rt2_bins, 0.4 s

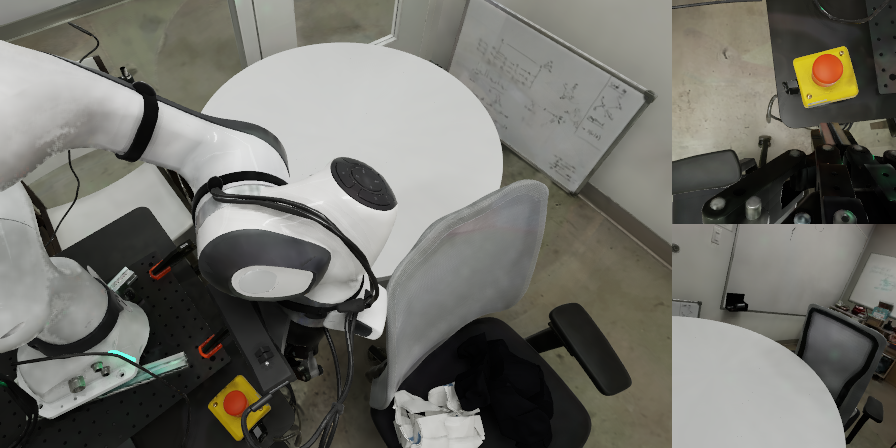R 193 -280 321, -40 3 -92, 13 99 -3, 0. Camera 155 -453 937, 34 41 -85, 76 -65 0

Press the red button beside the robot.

0 108 136 109 126 128 121 255
